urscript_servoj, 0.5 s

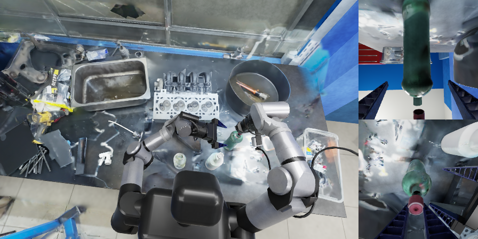R joints 18 -162 -20 -83 23 -71 -97, 413 -264 268, 0 0 -100, -29 96 0, 24. L joints -68 22 -37 -82 88 57 -54, 409 -204 181, 3 -87 -50, 100 4 -1, 103. Camera 62 36 1165, 39 3 -92, 10 -99 1
servoj([0.3205, -2.8271, -0.3475, -1.4533, 0.3999, -1.2476, -1.6917]) # right
rq_move(196) # right
servoj([-1.1882, 0.3834, -0.6469, -1.4288, 1.5364, 0.9893, -0.9500]) # left
rq_move(1) # left

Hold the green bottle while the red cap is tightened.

servoj([0.3253, -2.8228, -0.3414, -1.5024, 0.4077, -1.1981, -1.6787]) # right
rq_move(255) # right
servoj([-1.1892, 0.3829, -0.6476, -1.4288, 1.5362, 0.9886, -0.9506]) # left
rq_move(0) # left
